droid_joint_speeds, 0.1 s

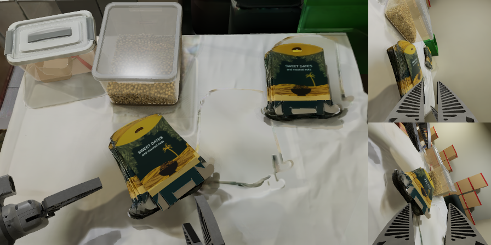R joints -143 -28 7 -143 -50 2 0, 326 -156 129, 87 35 -34, 45 -29 85, 86. L joints 94 9 -26 -117 -82 79 -14, 382 63 143, 49 -85 -18, -11 -27 96, 31. Camera 208 -178 826, 43 7 -90, 4 -100 -6

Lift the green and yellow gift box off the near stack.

[0.11, -0.13, -0.25, 0.18, -0.75, -0.03, -0.20, 0.28, -0.10, 0.44, 0.31, 0.67, -1.31, -0.13, 0.88, 0.74]
